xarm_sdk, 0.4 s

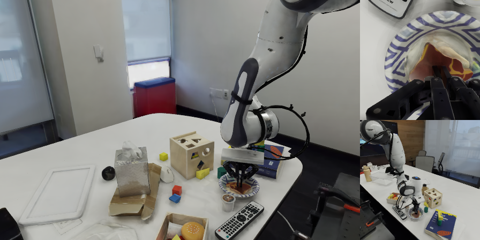R 479 -196 36, -3 1 -100, 93 37 -2, 7. Camera 154 534 599, 60 -71 -36, -77 -64 -2
arm.set_servo_cartesian([479.2, -196.2, 35.8, -178.7, -1.0, 111.7])
arm.set_gripper_position(73)

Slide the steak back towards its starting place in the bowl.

arm.set_servo_cartesian([482.5, -198.5, 33.5, -179.5, -0.2, 109.7])
arm.set_gripper_position(75)
